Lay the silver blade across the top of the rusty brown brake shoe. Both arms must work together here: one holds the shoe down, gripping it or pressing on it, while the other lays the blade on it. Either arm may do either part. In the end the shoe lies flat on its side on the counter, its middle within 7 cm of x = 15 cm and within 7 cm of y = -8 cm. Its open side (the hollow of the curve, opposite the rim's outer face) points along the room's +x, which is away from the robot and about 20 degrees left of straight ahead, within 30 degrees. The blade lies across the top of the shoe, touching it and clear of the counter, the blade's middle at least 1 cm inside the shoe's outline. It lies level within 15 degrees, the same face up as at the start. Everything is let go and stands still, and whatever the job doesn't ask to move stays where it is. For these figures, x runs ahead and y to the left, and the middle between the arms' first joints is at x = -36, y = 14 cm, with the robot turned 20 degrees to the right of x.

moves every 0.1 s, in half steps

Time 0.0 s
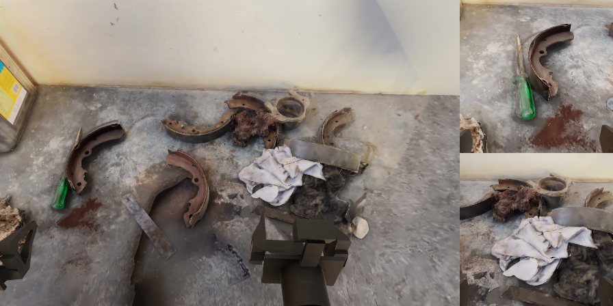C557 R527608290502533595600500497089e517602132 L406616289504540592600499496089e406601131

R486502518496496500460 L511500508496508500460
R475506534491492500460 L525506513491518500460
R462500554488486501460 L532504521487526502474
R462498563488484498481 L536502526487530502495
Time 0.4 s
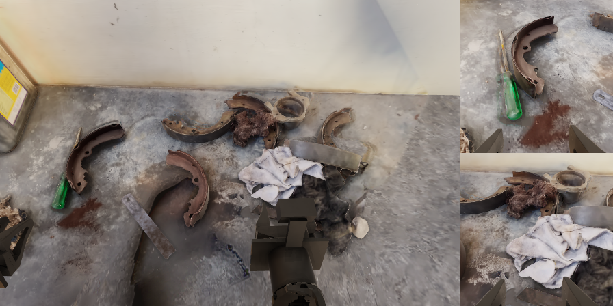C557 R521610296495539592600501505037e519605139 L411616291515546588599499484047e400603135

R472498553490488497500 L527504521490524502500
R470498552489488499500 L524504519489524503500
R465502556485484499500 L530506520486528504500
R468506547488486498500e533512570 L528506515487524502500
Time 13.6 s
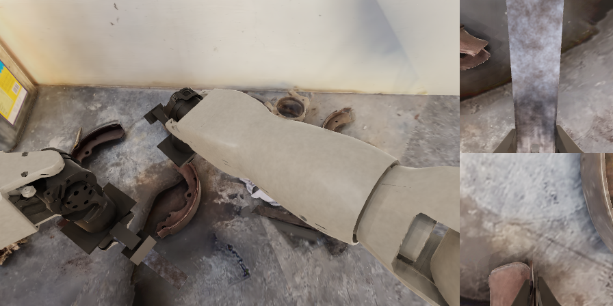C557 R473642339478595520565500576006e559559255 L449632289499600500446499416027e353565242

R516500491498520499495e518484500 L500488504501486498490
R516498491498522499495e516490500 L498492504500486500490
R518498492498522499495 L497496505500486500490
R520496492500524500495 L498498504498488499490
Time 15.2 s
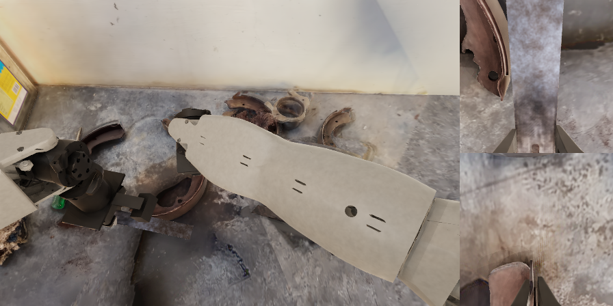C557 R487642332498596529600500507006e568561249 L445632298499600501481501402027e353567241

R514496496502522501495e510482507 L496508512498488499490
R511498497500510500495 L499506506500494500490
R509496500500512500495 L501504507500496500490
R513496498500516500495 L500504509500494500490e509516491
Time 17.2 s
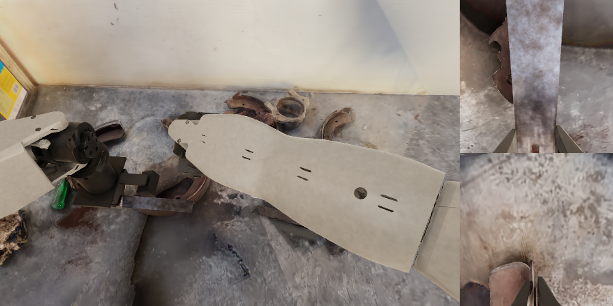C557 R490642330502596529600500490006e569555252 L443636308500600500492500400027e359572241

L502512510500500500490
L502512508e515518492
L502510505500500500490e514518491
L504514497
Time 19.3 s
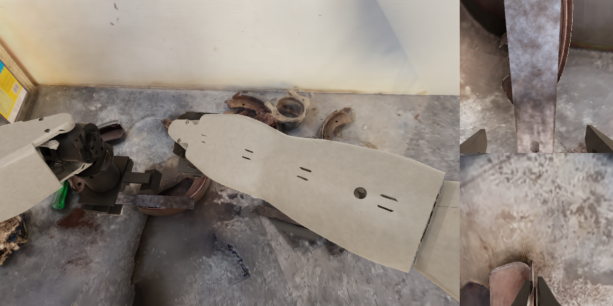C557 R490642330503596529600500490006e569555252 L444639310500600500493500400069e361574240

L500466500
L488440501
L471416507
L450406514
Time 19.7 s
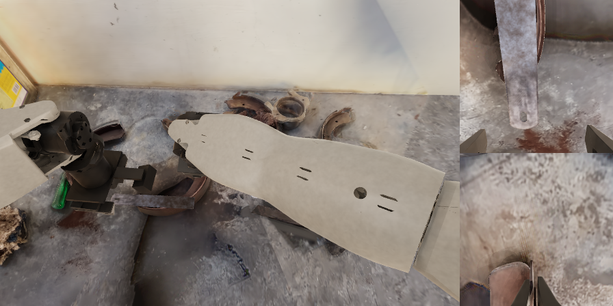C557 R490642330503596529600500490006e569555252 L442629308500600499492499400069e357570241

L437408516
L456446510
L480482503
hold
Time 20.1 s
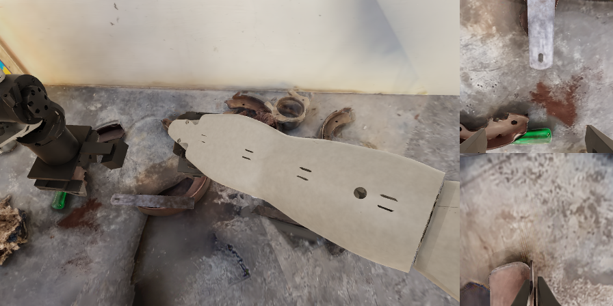C557 R490642330503596529600500490006e569555252 L434617311499600502494502400069e350564242

L504506493
L504502497
hold
hold
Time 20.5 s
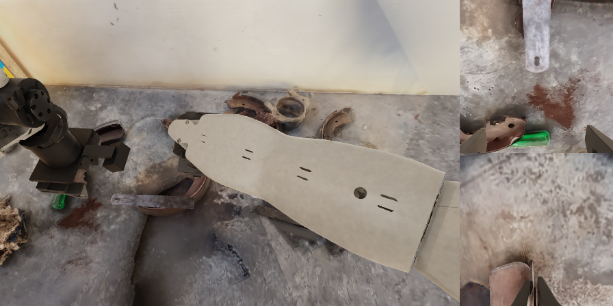C557 R490642330503596529600500490006e569555252 L435618311499600501493501400069e351564242

hold
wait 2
R500498500500500500530
R500494500500500500530
R498480495502500501523
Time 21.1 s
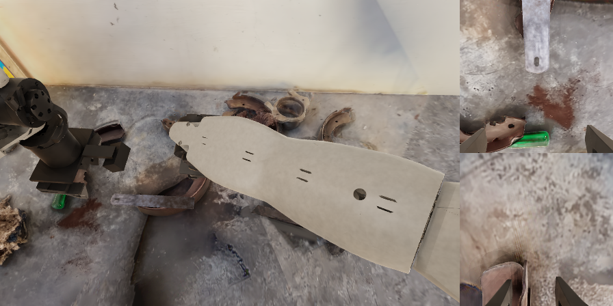C557 R491643330504596528599499490032e570555252 L435618310499600501493501400069e351564242

R495460493503498504505
R510420498510488503500
R524392506517482502500
R550400517518482500500
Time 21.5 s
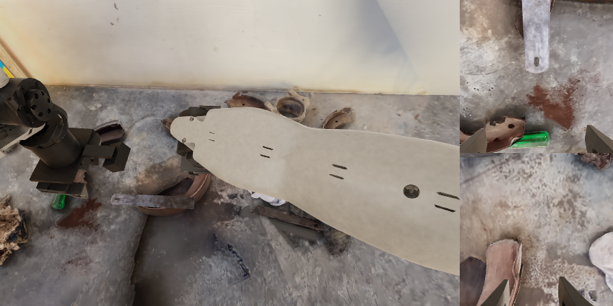C557 R494631328501594535600500497034e577547251 L435618310499600501493501400069e351564242

R565422528517482502500e566472461
R542458518511490501500e538492471
R517484502
R491510484
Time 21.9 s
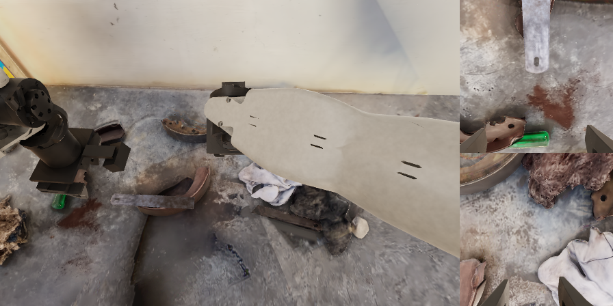C557 R504622333501591542600498501034e586543246 L435618310499600501493501400069e351564242

R475504487498496504500
R482496495
R490496497
R496498500
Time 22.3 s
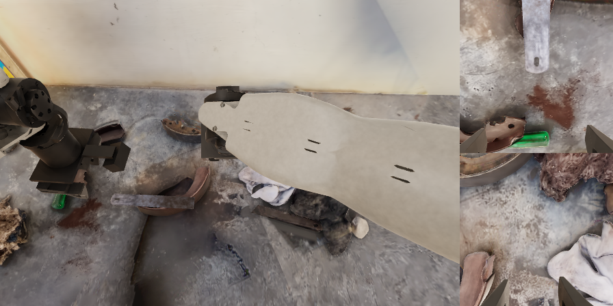C557 R502623332500591541600499502034e585544246 L435618310499600501493501400069e351564242

hold
hold
hold
hold
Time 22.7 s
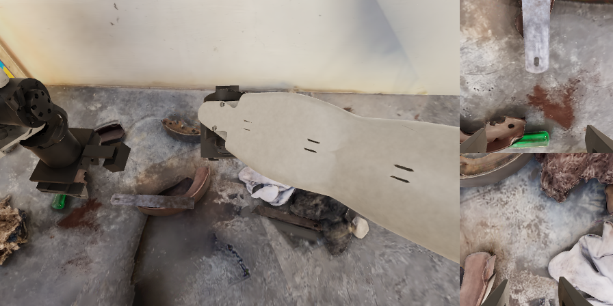C557 R502622332500591541600499503034e585544246 L435618310499600501493501400069e351564242

hold
hold
hold
hold
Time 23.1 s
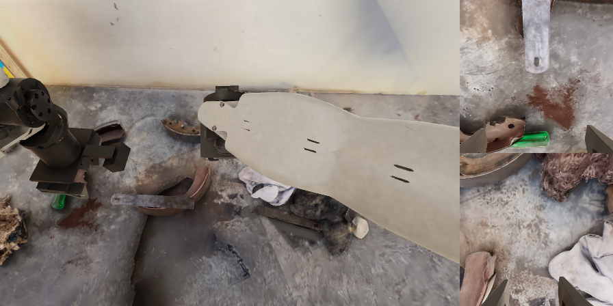C557 R502622332500591541600499503034e585544246 L435618310499600501493501400069e351564242

hold
hold
hold
hold
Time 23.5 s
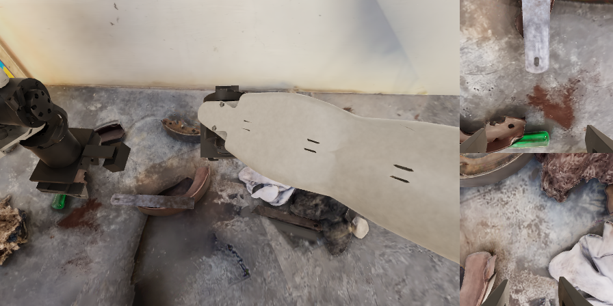C557 R502622332500591541600499503034e585544246 L435618310499600501493501400069e351564242

done
